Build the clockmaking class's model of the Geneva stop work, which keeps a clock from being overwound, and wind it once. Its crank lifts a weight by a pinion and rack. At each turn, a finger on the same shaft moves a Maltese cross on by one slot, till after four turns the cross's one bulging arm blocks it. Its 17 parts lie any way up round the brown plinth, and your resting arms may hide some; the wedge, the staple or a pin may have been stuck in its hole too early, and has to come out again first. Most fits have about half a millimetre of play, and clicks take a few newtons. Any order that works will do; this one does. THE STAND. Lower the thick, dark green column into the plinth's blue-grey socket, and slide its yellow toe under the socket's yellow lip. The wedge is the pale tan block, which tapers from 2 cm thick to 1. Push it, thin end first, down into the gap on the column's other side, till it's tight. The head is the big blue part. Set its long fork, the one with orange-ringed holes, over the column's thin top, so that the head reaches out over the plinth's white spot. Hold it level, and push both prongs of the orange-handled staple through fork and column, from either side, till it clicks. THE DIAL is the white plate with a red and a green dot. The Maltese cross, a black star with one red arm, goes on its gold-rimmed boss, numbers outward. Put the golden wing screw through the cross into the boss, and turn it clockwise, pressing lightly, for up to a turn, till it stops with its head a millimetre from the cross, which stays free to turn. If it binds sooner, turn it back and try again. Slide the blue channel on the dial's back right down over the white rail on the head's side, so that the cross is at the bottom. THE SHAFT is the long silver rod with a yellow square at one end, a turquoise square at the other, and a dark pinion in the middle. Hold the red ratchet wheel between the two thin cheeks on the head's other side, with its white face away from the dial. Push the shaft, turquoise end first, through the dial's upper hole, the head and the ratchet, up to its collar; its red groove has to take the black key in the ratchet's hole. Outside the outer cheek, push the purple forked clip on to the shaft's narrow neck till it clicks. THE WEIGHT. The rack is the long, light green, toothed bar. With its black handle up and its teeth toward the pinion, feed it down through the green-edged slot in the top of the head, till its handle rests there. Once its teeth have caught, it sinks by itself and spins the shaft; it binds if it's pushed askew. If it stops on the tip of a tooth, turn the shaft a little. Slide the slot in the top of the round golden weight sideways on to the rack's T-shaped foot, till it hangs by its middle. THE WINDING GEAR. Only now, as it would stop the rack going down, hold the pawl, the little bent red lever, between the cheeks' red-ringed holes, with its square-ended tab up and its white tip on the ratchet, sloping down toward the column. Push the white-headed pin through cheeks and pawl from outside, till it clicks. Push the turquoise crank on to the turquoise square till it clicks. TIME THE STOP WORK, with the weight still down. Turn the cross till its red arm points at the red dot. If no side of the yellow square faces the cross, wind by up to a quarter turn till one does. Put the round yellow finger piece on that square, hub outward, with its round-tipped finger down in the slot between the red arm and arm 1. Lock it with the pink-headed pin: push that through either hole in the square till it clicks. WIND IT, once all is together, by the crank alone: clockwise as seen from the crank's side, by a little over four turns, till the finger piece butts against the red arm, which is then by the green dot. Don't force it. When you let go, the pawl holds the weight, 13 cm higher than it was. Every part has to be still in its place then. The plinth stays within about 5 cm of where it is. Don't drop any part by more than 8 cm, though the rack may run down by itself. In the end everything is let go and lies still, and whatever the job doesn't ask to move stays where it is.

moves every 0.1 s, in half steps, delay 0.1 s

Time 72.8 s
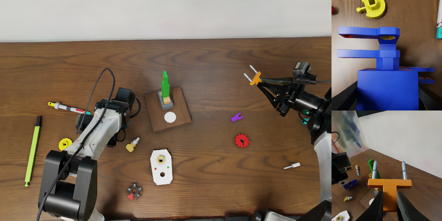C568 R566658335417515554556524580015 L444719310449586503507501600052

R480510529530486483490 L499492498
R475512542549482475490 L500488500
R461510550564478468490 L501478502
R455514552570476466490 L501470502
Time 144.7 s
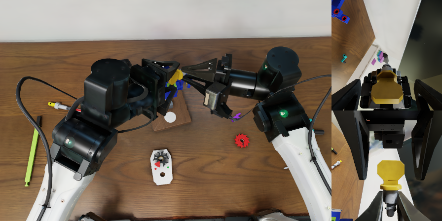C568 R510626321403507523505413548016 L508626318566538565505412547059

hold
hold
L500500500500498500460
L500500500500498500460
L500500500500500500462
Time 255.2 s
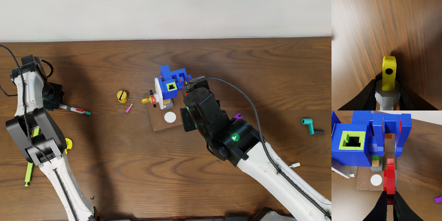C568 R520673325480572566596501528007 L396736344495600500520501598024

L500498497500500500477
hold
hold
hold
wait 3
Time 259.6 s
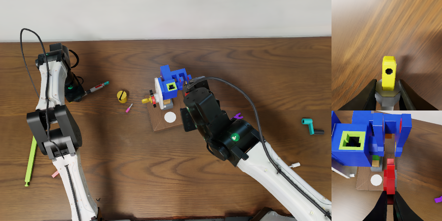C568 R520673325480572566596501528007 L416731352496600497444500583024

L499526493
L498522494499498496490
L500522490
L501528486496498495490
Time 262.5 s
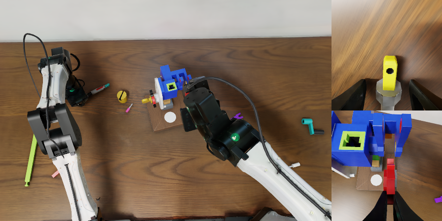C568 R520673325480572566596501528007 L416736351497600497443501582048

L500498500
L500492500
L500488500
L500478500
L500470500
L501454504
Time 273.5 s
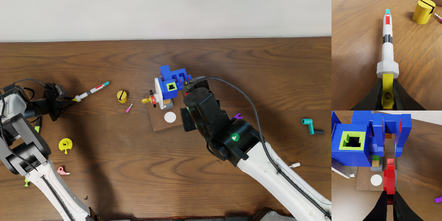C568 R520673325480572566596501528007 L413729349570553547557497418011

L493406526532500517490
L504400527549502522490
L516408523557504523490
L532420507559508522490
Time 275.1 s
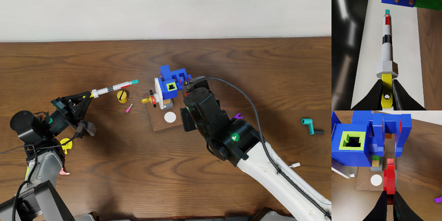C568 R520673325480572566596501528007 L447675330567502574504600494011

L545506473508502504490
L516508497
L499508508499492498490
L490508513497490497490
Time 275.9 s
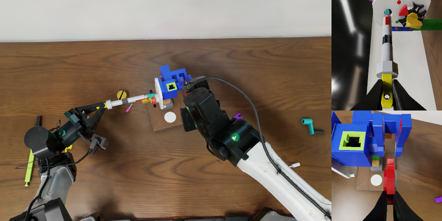C568 R520673325480572566596501528007 L457674323571499570499600503011

L492508509496494498490
L495508507
L497506505
L498506504
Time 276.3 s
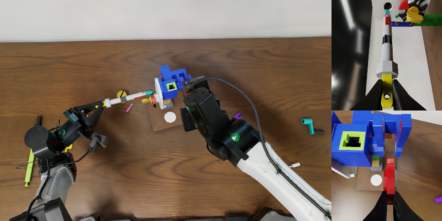C568 R520673325480572566596501528007 L455674324569499572500600502011

L500504503
hold
hold
hold
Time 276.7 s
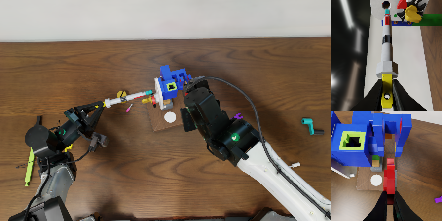C568 R520673325480572566596501528007 L455675324569500572500600500011

L503498500
L506496501
L508496501
L507494502
L507494502
L507492502
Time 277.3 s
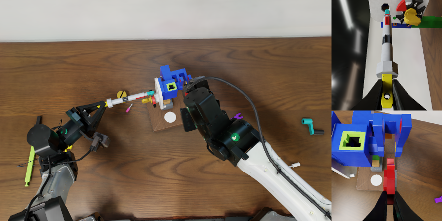C568 R520673325480572566596501528007 L457675324570500572500600500011

L508492504
L507492502
L504490502
L503490500
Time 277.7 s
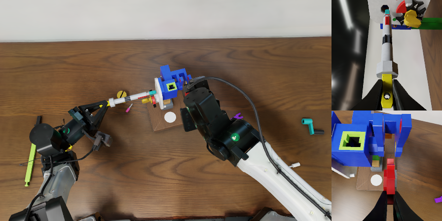C568 R520673325480572566596501528007 L458676325570500572501600499011

L500490500
L499490498
L499490498
L500490497
L500490497
L500490497
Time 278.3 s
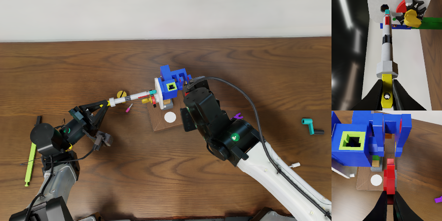C568 R520673325480572566596501528007 L458675325569500572500600499011

L499494498
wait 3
L501498502
L504498502
L506498501
L507498502
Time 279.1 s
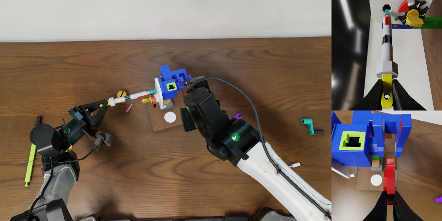C568 R520673325480572566596501528007 L458674325569500572500600501011

L510500502
L510502502
L510502502
L507500502
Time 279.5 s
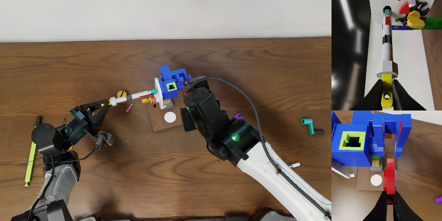C568 R520673325480572566596501528007 L460674325569499572500600501011

L507500502
L508500501
L510502502502500499490
L510502502
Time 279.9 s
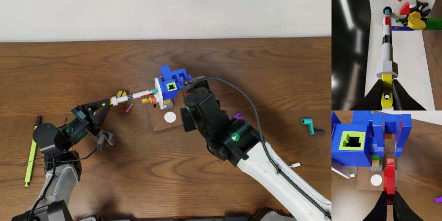C568 R520673325480572566596501528007 L461674325569499572500600501011

L508504504
L508510504
L508510504
L508510504
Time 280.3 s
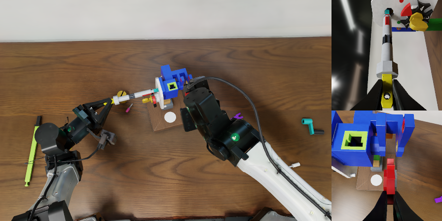C568 R520673325480572566596501528007 L462673326569498572499600503011

L507510502
L507510502
L505510503
L504510502
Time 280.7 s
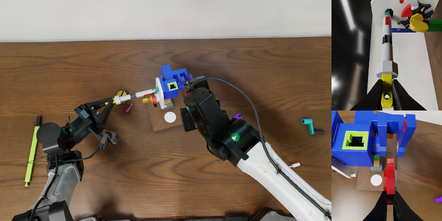C568 R520673325480572566596501528007 L463673326570498572499600503011

L503510500
L501510502
L501510502
L501510502
L501510502
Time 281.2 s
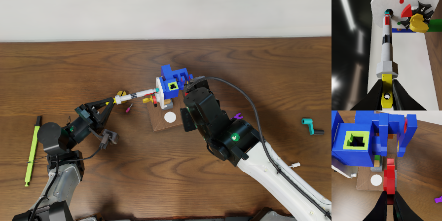C568 R520673325480572566596501528007 L463673326569498572499600503011

L500508500
L500506500
L500504500
hold
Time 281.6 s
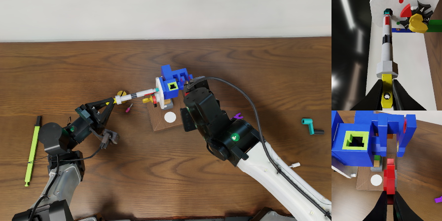C568 R520673325480572566596501528007 L463674326569498572500600502011

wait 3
L502500499
L503498500
L506498501498500501490
L508498501
L506494501
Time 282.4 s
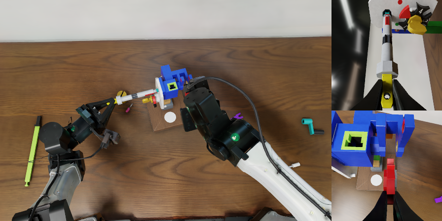C568 R520673325480572566596501528007 L464675326569499572501600500011

L501490502
L500488500504500505490
L500488500504500505490
L498488501505500503490
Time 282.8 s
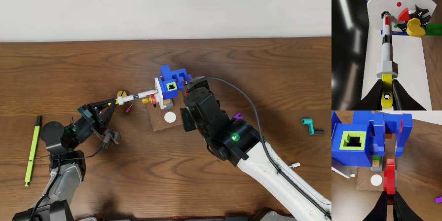C568 R520673325480572566596501528007 L464675326569500572501600499011

L498488501507500505490
L498488501505500503490
L498488501505500503490
L498490501
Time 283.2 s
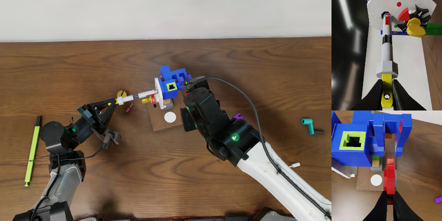C568 R520673325480572566596501528007 L464675326569500572501600499011

L498490501
L498492501
L498492501
L498494501
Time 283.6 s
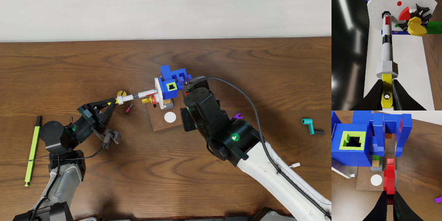C568 R520673325480572566596501528007 L464674326569500572499600501011

L500496500
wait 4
L501500502
L504500502
L507500502
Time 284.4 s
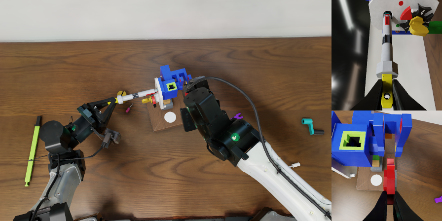C568 R520673325480572566596501528007 L464674327569500572499600501011

L508500504
L510500502
L510500502
L510500502
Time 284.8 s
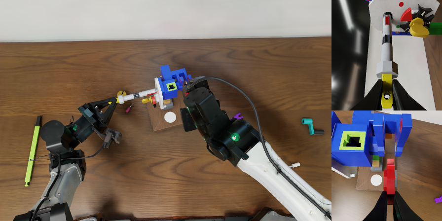C568 R520673325480572566596501528007 L465674327569500572500600501011

L511500504
L511500504
L511502504
L510502502
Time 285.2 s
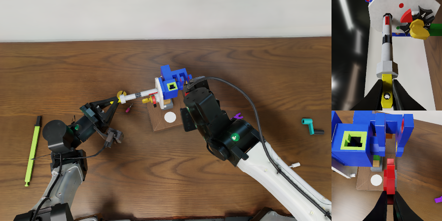C568 R520673325480572566596501528007 L466674327569500572500600501011

L511502504
L511502504
L511502504
L511502504
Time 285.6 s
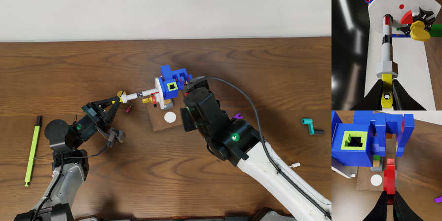C568 R520673325480572566596501528007 L468674327569500572500600501011

L511502504
L509502505
L509502505
L511502504
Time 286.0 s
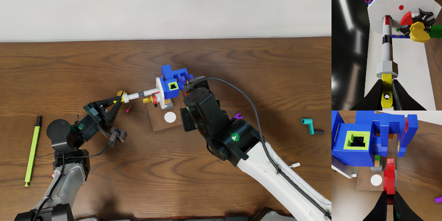C568 R520673325480572566596501528007 L468674328569500572500600501011

L511502504502500499490
L507502505
L505504503
L505504503
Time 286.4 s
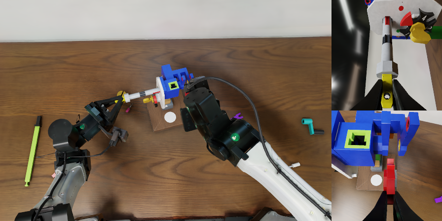C568 R520673325480572566596501528007 L469674328569499572499600501011

L505504503
L504504502
L504504502
L501504502
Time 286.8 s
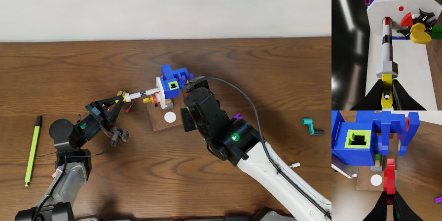C568 R520673325480572566596501528007 L470674328569499572500600502011

hold
hold
hold
hold
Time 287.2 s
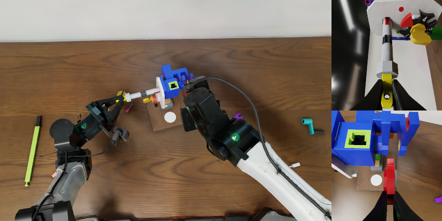C568 R520673325480572566596501528007 L470674328570499572500600502011

L503502500503498500490
L506502501507498502490
L507504502508498504490
L508504501508500504490
L510502502509500505490
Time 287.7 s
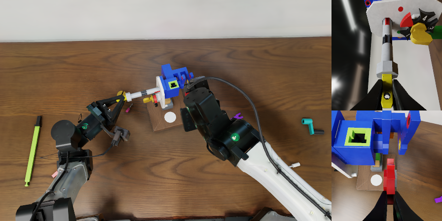C568 R520673325480572566596501528007 L470674329569497572499600505011

L513502503509498505490
L510502502511498507490
L508502501511498507490
L508502501512498505490
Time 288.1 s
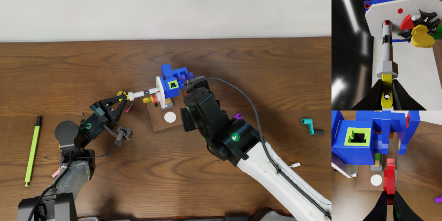C568 R520673325480572566596501528007 L472674329569494572498599510011

L506502501512498505490
L507502502509498505490
L507502502509498505490
L507502502509498505490
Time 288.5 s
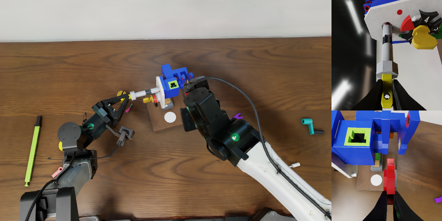C568 R520673325480572566596501528007 L474673330570492571496599516011

L506502501509498505490
L506502501511498507490
L506502501511498507490
L506502501507498505490
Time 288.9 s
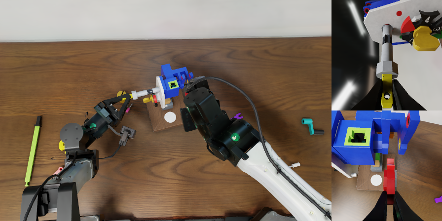C568 R520673325480572566596501528007 L475673330570489571494598521011

L503502500505498503490
hold
hold
hold
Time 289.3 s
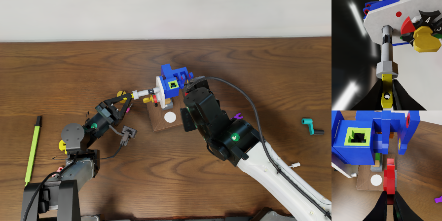C568 R520673325480572566596501528007 L475673330570488570493597523011

hold
hold
hold
hold
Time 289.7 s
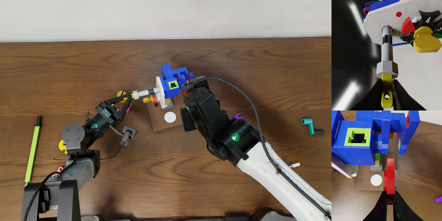C568 R520673325480572566596501528007 L476673330570488571493597523011

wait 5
R500500500501502502493
R500500503
R499500506500504500493
R501502507498506501493
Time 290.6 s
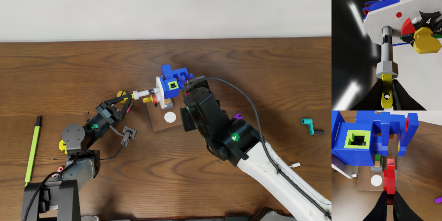C568 R520673325480572566596501528007 L476673330570488571492597524011

R499500508498508501493
R498498510500508500493
R498492510501508502493
R499488511501508502493
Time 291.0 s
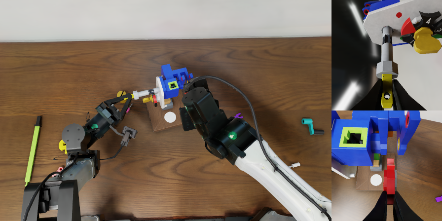C568 R520675325481573566597501526007 L476673330570488571492597524011

R499486511503508503493
R497486513501508502493
R497488513501508502493
R497488513501510502493
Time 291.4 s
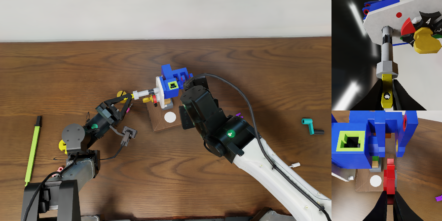C568 R520675326483573566597501524007 L476673330570488571492597524011

R499488511503510503493
R499488511504510502493
R499486511504508502493
R497486513503508500493
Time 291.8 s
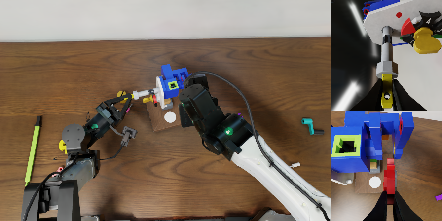C568 R520675327485573566598502520007 L476673330570488571492597524011

R497486513501508502493
R497486513501508502493
R497488513503508503493
R499488511503508503493
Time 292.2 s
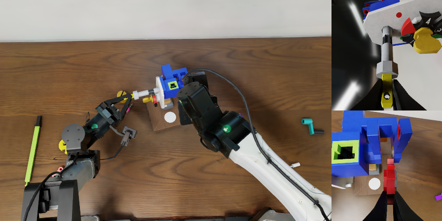C568 R520674329487574566598502518007 L476673330570488571492597524011

R500488513503508500493
R501488514503508500493
R500488516503508500493
R499488514503506500493
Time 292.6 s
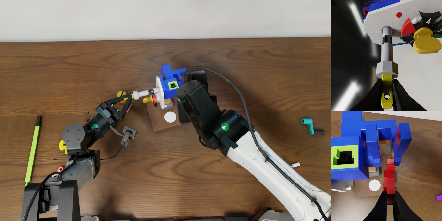C568 R519674330487574567599502516007 L476673330570488571492597524011

R499488514503506500493
R497490513
R495490509
R489490506501502502493
